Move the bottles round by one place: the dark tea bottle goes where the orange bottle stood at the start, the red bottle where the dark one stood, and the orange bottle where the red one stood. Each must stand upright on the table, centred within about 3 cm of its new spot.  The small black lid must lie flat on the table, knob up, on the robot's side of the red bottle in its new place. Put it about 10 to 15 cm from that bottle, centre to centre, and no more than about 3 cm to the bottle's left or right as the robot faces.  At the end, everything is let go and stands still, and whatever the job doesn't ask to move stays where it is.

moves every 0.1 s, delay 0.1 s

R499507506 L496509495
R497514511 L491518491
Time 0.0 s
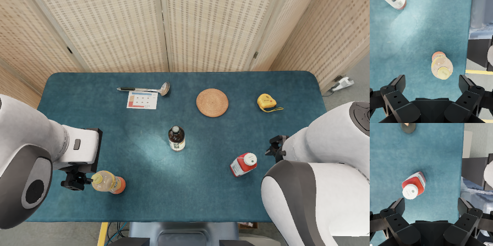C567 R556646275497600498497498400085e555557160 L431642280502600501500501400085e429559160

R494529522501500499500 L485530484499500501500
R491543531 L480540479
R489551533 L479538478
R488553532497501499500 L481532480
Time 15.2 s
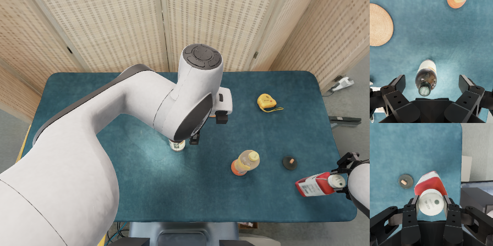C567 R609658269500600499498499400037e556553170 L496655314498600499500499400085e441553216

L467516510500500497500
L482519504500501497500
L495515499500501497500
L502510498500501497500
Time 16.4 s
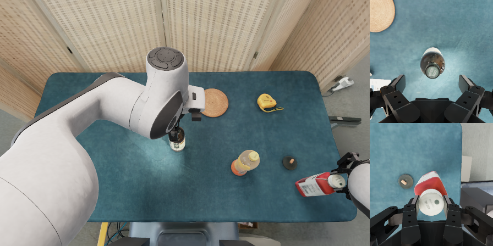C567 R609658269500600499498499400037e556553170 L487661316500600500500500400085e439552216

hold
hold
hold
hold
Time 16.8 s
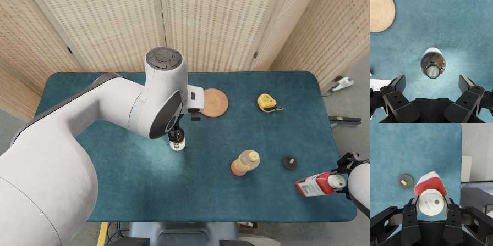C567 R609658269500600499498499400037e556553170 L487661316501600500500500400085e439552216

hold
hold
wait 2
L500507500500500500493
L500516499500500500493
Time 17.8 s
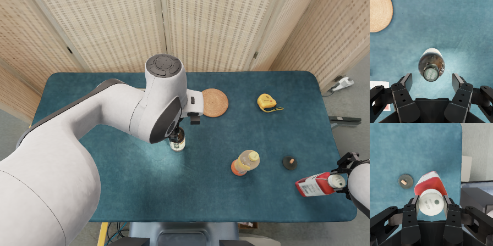C567 R609658269500600499498499400037e556553170 L487666315501600500500500400062e439553217

L501516503500500501488
L501511503
L500507503
L500505503
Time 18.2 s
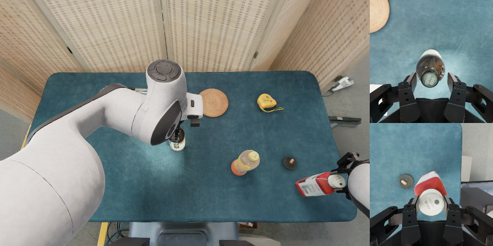C567 R609658269500600499498499400037e556553170 L487669315502600499500499400050e439553219

L500505503
L500505503
L500505503
L500504503
L500503502500499501460
L501501502500499501460
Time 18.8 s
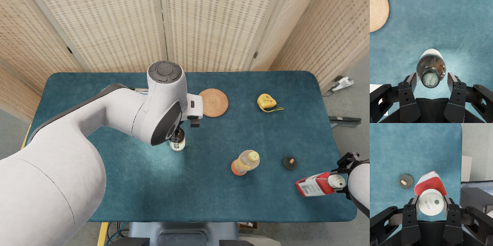C567 R609658269500600499497499400037e556553170 L487670315501600499499499400048e439553220

L502499502500500501460
L502498502500500500467
L502498501500500500472
L501498500500500500472
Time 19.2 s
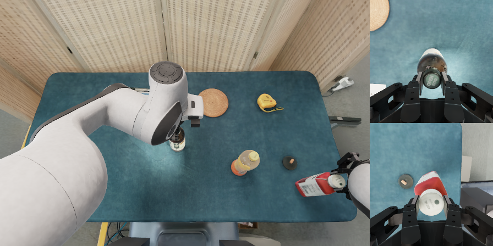C567 R609658269500600499497499400037e556553170 L487670316500600500500500400028e439553220

L501498500500500500472
L501498500
L501498500
L501498500
L500498501
L500492501
L499485501
L499473501
L499462500
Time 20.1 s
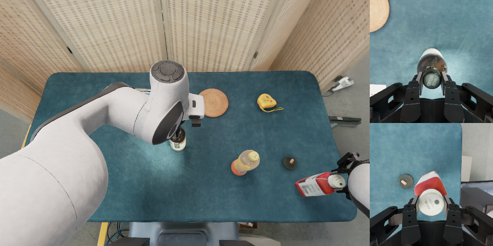C567 R609658269500600499497499400037e556553170 L488669316500600499499499400028e439553220

L498457499
L497455497
L497465495
L497475493
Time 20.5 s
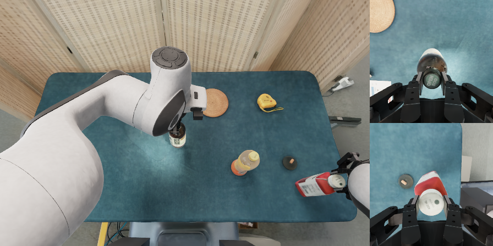C567 R609658269500600499497499400037e556553170 L488660318499600499500499400028e439553218

L497484492
L497489491
L497491492
L497491493
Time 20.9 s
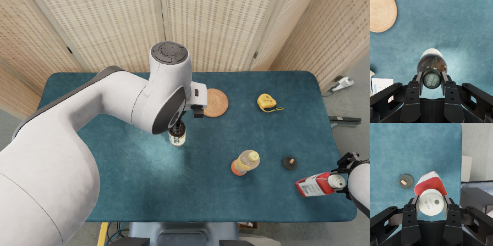C567 R609658269500600499497499400037e556553170 L488658317499600499500499400028e439552216

L496492494
L496495495
L497498496
L499501498
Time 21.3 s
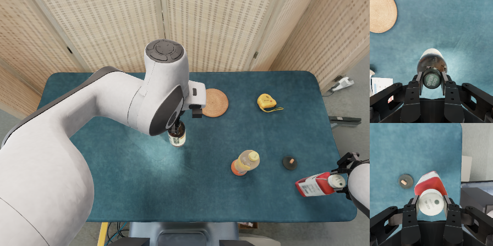C567 R609658269500600499497499400037e556553170 L487655316500600500500500400028e439552214

L501503500
L502503501
L502502503
L502502503
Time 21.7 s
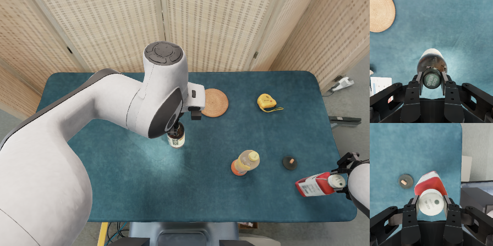C567 R609658269500600499497499400037e556553171 L487656315500600499500499400028e439552212

L502501503
R494500510 L493501497
R489500520 L484502491
R476500540 L464502478
R465500557 L447500466
R454500571 L431497455
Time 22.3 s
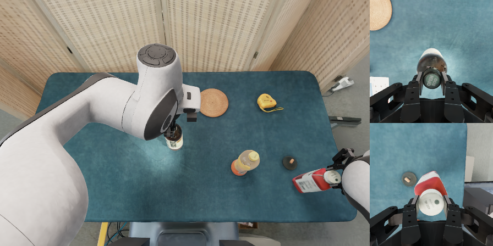C567 R604658275500600501499501400037e557552175 L481658312501600497499497400028e438551208

R449500578 L423495449503499501490
R446501578498503501490 L420494445503499501490
R445501576498503501490 L420495444504499501490
R441501571499503501490 L424496446503499501490
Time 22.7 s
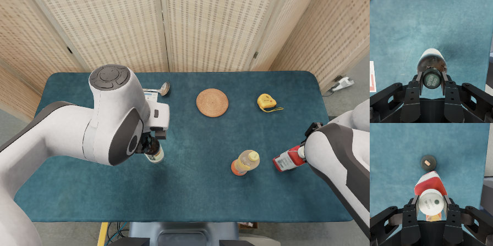C567 R587658296500600501500501400037e559550188 L459657297501600497499497400028e435551190

R438500566499503501490 L428497448503499501490
R432499560499503501490 L434499451
R428498555499503502490 L439500455
R423498547499503502490 L444504460501499503490
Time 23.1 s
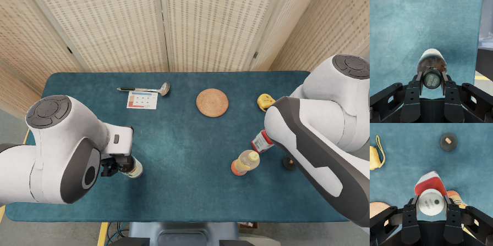C567 R566659314501600501500501400037e557550203 L440657283504600499499499400028e433554172

R420497540499503502490 L448508465501500504490
R417497530499503502490 L457516473501500505490
R414496522498503502490 L466523480501500505490
R413495512498503502490 L476526489501500505490
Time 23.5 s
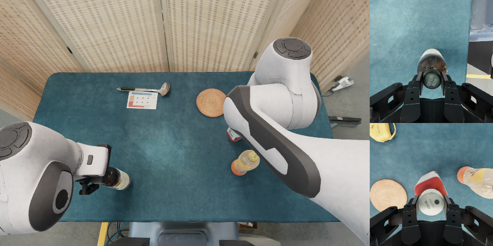C567 R541660324501600502501502400037e553552212 L430662274505600499500499400028e433558162

R412495505498504502490 L483527495501500505490
R415495497498504502490 L487522499501500505490
R418495491498503502490 L488518501500500505490
R425495486498503501490 L488511503500501505490
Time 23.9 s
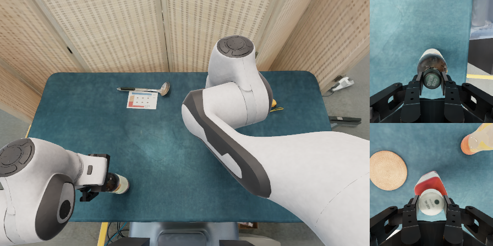C567 R514660323500600502500502400037e548553216 L428669271505600501500500400028e433558161

R431496484498503501490 L489507504499501505490
R440500484498503501490 L489504505499501505490
R447504485498503500490 L489503505499500505490
R461513489498503500490 L489503504499500505490
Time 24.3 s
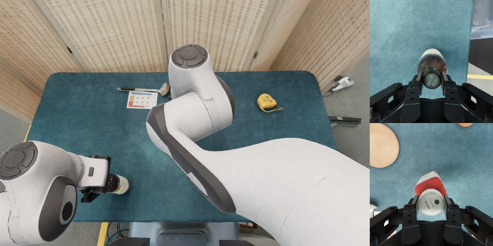C567 R494661317500600501500501400037e544554218 L428670271505600501500501400028e433558162

R472521494498503500490 L489503504499500505490
R485525499499503500490 L490503504499500504490
R494526503500503500490 L493502503499499503490
R499521503 L496501502499499502528
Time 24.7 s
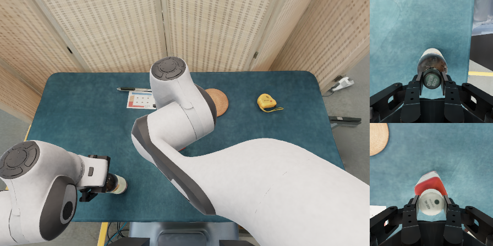C567 R487669315499600499500499400037e542556221 L426670272502600500499500400028e434557163

R501515502 L498500501499499502528
R502507500 L500501500499499501528
R503500500501502499490 L501501499499499501520
R504500499 L501503496499500500508
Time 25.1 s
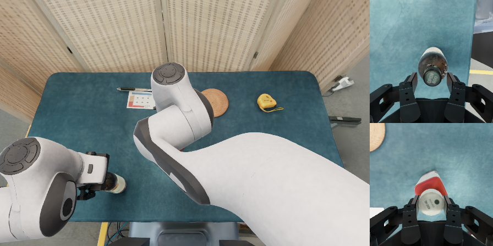C567 R486673315498600499499499400037e541557224 L425669273500600501500501400056e434557164

R504500499 L501504495
R504500499 L501503496
R504500499 L501503496
R504500499 L501502496
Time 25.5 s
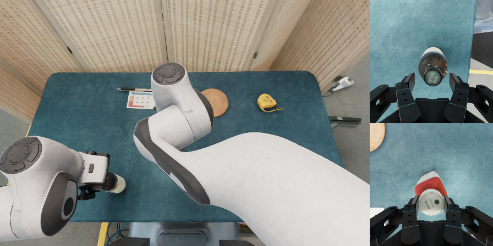C567 R486673316498600499499499400037e541557224 L425670273500600500500500400056e434556165

R503500499 L501501497
R503500498501501499529 L501501498
R503500498500501499529
R503500498500500499529
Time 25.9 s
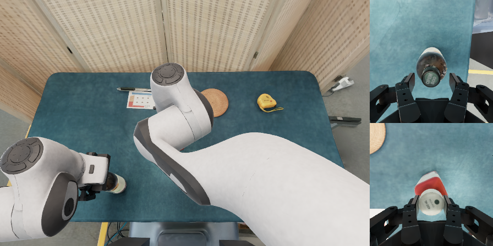C567 R486673316499600500498500400044e541557224 L425671272500600499500499400056e434556165

R502500498500500500522
R500500496500500500510
R499500496
R499500495
